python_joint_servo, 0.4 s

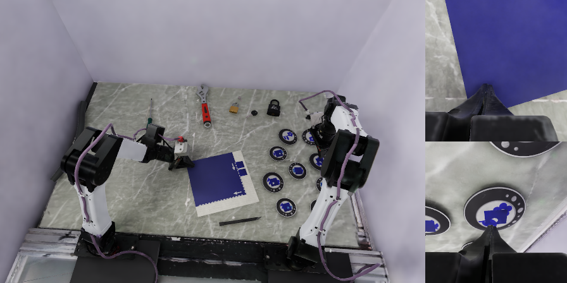R joints -16 124 98 -59 1 -35, 383 -436 50, 7 -3 -100, 32 -94 5, 0. L joints -18 114 50 10 60 50, 319 61 20, 2 -92 -40, -100 -2 0, 0. Camera -133 -42 920, 53 3 -85, 6 -100 1
right.servo_j([-0.278, 2.167, 1.704, -1.037, 0.012, -0.608])
right.gripper.move(0.000)
left.servo_j([-0.309, 1.984, 0.869, 0.167, 1.046, 0.876])
left.gripper.move(0.000)

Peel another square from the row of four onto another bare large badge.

right.servo_j([0.013, 2.034, 1.622, -1.013, 0.004, -0.307])
right.gripper.move(0.040)
left.servo_j([-0.305, 2.004, 0.859, 0.116, 0.988, 0.879])
